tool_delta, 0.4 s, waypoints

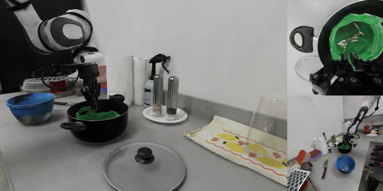R -183 243 646, 13 99 -8, 14 6 99, 16. Camera 368, 1 29 96, 100 -2 0

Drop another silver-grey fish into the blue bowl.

R471506530499499499501
